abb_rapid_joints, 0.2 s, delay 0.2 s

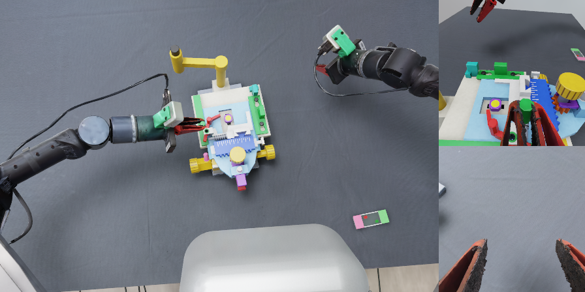R joints 31 131 -84 -23 -45 16, 595 -269 169, 55 34 -77, 59 -80 7, 55. L joints -20 135 -78 -55 25 79, 448 64 199, 7 -95 -31, -100 -8 2, 11. Camera 169 47 1035, 26 -3 -97, -10 -99 0
T_ROB_R: MoveAbsJ [31.3,131.2,-84.1,-22.8,-44.8,16.2], vmax, fine, tool0;
T_ROB_R: g_MoveTo 54.8;
T_ROB_L: MoveAbsJ [-20.2,135.3,-77.9,-55.2,25.4,79.4], vmax, fine, tool0;
T_ROB_L: g_MoveTo 10.9;

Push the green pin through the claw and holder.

T_ROB_R: g_MoveTo 55.2;
T_ROB_L: MoveAbsJ [-18.0,137.6,-82.1,-58.9,26.7,85.7], vmax, fine, tool0;
T_ROB_L: g_MoveTo 0.0;
